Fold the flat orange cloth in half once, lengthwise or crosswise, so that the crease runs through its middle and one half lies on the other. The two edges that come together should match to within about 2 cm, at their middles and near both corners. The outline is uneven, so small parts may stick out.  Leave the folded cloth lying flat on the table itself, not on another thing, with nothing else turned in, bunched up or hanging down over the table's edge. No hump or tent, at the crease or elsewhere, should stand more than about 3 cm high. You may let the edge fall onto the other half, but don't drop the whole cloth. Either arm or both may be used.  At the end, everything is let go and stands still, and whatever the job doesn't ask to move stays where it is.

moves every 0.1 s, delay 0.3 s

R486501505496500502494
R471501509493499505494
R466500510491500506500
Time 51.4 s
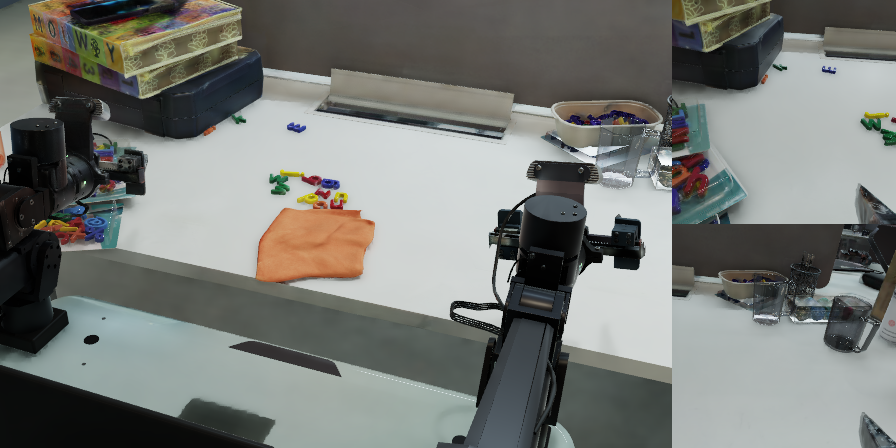C530 R575627473544508589589483457088 L424632525527518595596497473088

R481500505494503505500
R481500505495503505492
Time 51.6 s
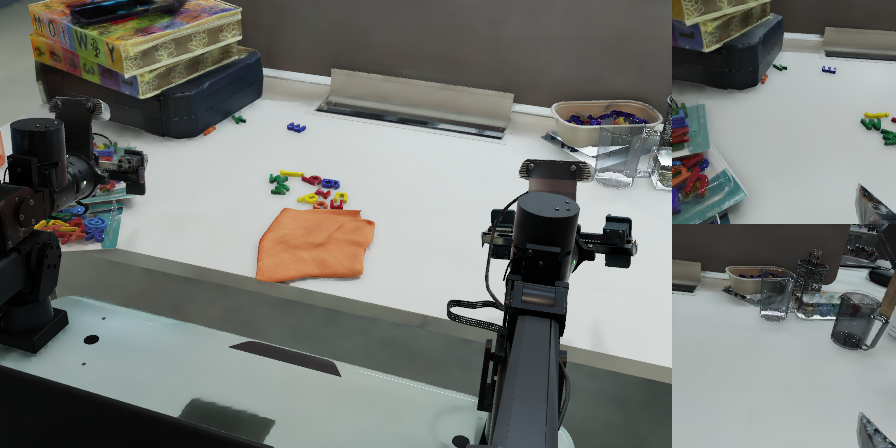C530 R570627475542511590590483460085 L424632525527518595596497473088

R474501507493502506492
R465501510492501507500
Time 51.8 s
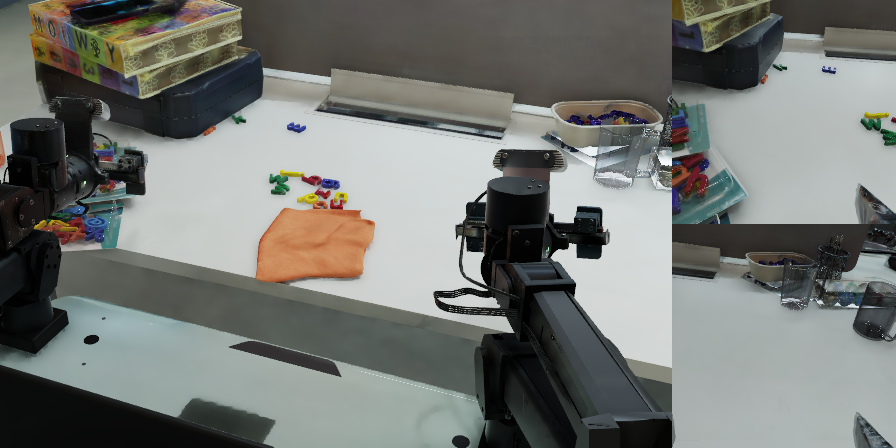C530 R564627477540518590591483463083 L424632525527518595596497473088

R479501506495503505500
R479502506495503506493
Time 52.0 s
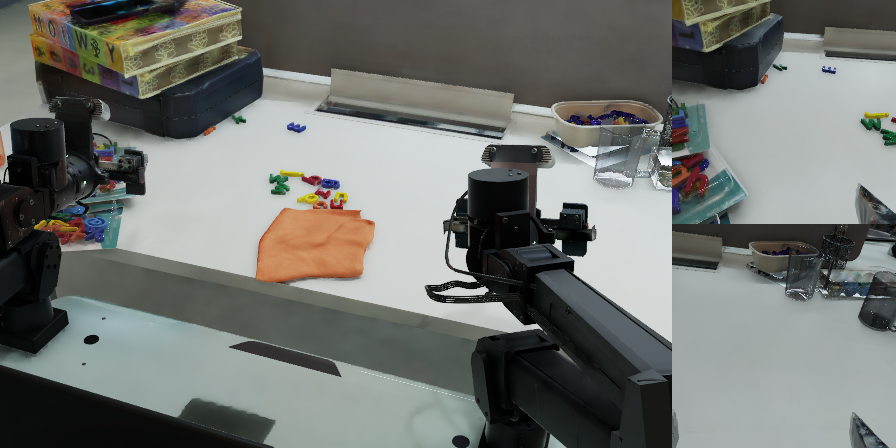C530 R559628478540523589591483463078 L424632525527518595596497473088

R473503508493502506493
R465504510492500507500
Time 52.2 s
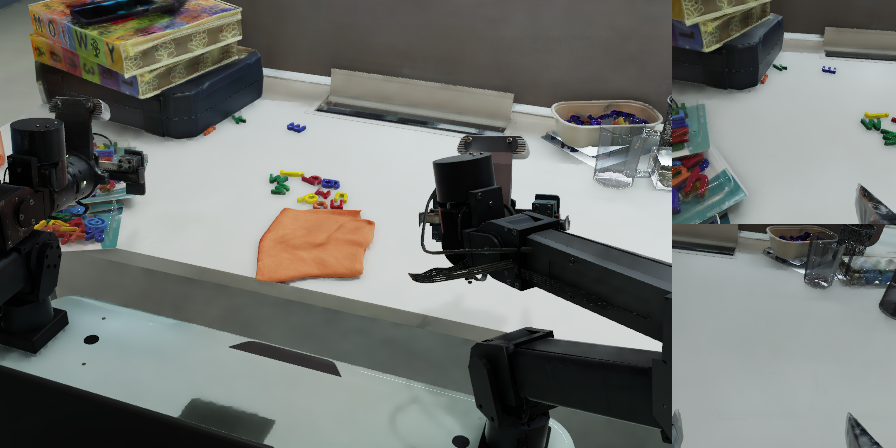C530 R553628480538529588592484465075 L424632525527518595596497473088

R478503506495501506500
R478503506495502506493
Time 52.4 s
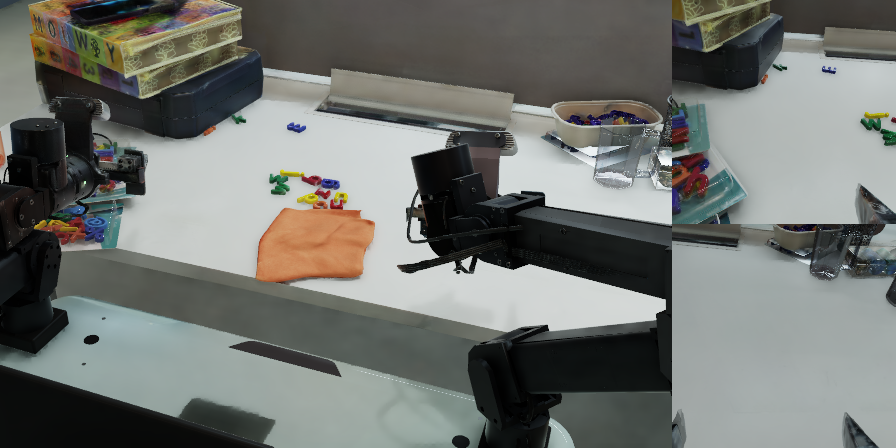C530 R549628481538534586592485465071 L424632525527518595596497473088

R471504508493501506493
R465506509491500506500
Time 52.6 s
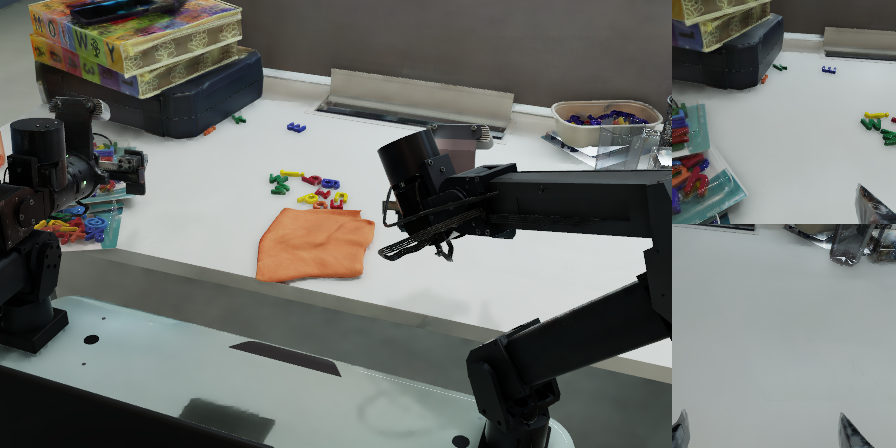C530 R542629483536540584593487466069 L424632525527518595596497473088

R477505505493500505500
R476506505493500505493
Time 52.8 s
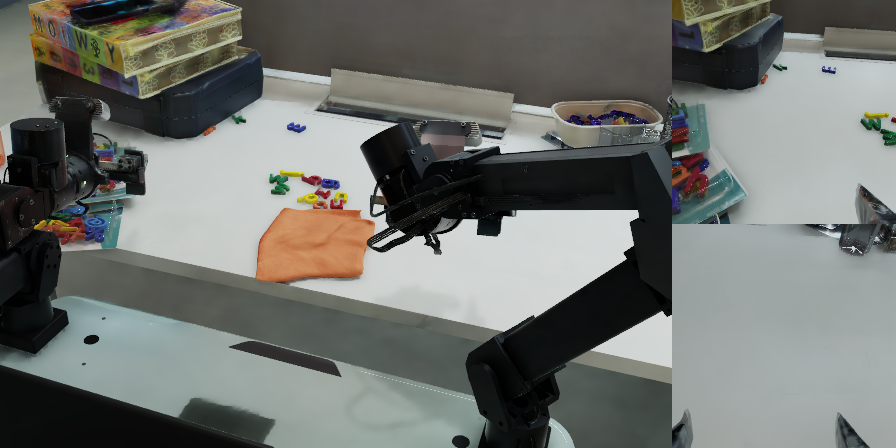C530 R538630485535544582593489466065 L424632525527518595596497473088

R470507507492500506493
R464508509491499507500
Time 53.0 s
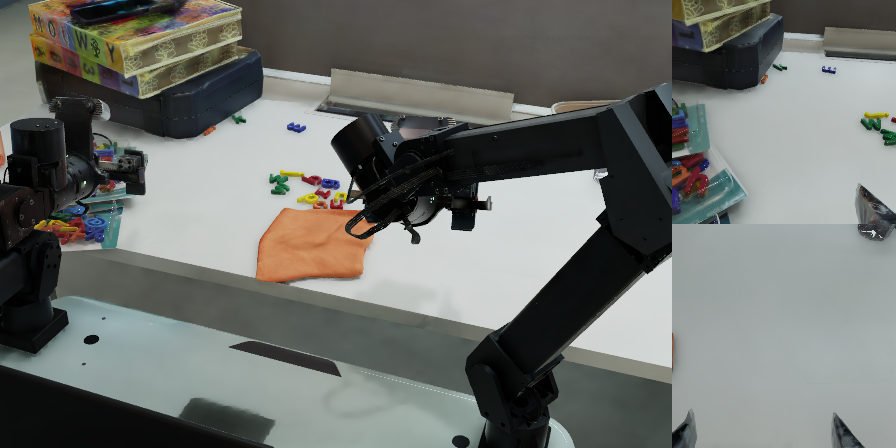C530 R531631487533550580594490467063 L424632525527518595596497473088

R476506505493500505500
R476506505493500504493
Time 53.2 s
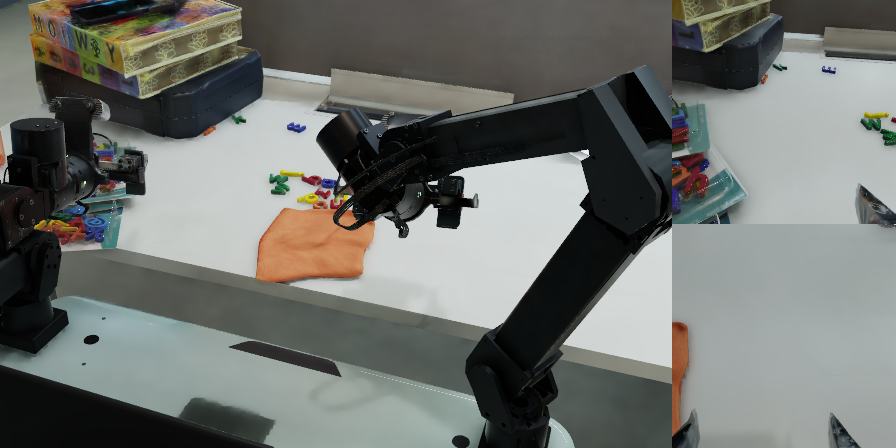C530 R527631488532554578594491468058 L424632525527518595596497473088

R471508507492500505493
R464510509490499506500
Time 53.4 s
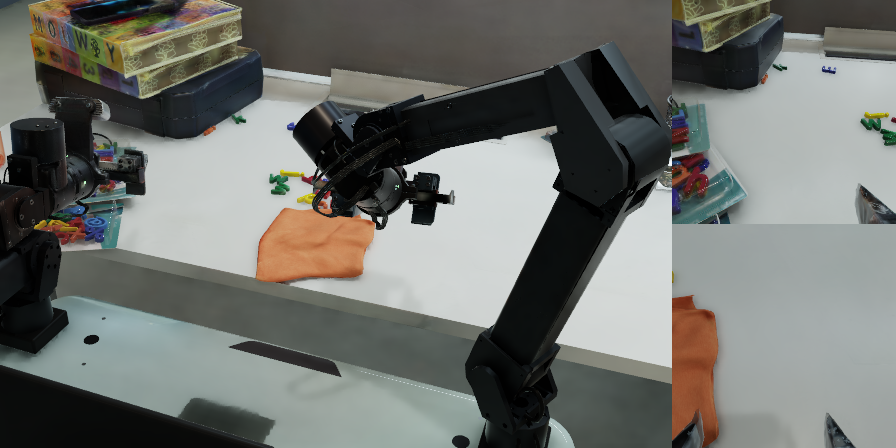C530 R520633490529560575595494469056 L424632525527518595596497473088

R475507505493500504500
R475507504493500504493
